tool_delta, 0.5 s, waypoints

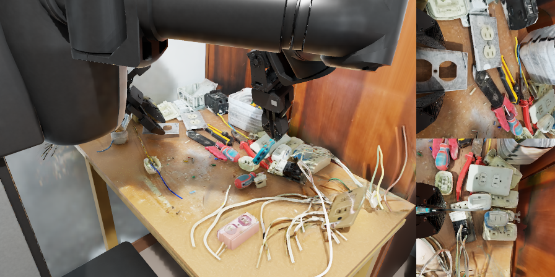R 176 466 745, 19 96 20, 71 0 -70, 3. L -142 564 960, 67 74 5, 8 -1 -100, 68. Camera 595, 0 53 85, 100 0 0

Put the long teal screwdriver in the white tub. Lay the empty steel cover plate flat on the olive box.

R500500500500500500497 L535482460521506478486
